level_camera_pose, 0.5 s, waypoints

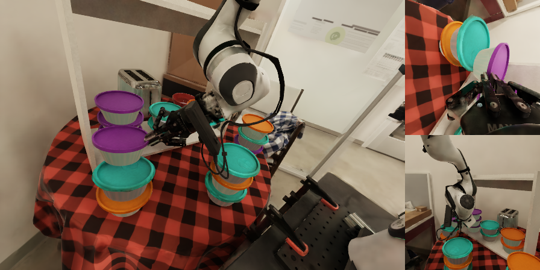R -76 313 386, -76 63 -16, -64 -76 7, 11. Camera 494, 13 56 82, 97 -24 0
R481578346424563484436424507011

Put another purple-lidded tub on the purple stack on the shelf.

R483570340424563484436424507000
